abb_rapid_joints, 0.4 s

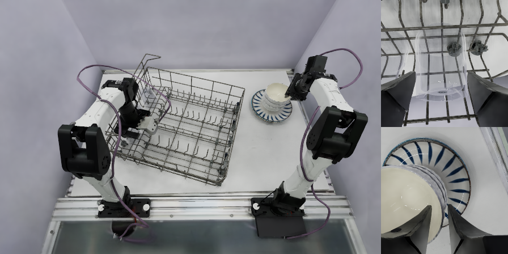R joints -16 111 94 -36 1 14, 469 -428 137, 55 -17 -81, -45 -88 -12, 25. L joints -6 99 81 -76 2 101, 304 302 125, -8 -4 -100, -95 29 6, 73. Camera -111 43 856, 50 0 -87, -1 -100 0
T_ROB_R: MoveAbsJ [-15.6,111.3,93.6,-36.2,1.1,13.5], vmax, fine, tool0;
T_ROB_R: g_MoveTo 25.4;
T_ROB_L: MoveAbsJ [-5.9,98.6,80.6,-76.0,2.3,101.0], vmax, fine, tool0;
T_ROB_L: g_MoveTo 72.9;

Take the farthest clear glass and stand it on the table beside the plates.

T_ROB_R: MoveAbsJ [-11.3,106.1,94.7,-29.3,-11.7,27.3], vmax, fine, tool0;
T_ROB_R: g_MoveTo 25.7;
T_ROB_L: MoveAbsJ [-12.2,86.9,88.7,-77.3,13.5,82.4], vmax, fine, tool0;
T_ROB_L: g_MoveTo 32.4;
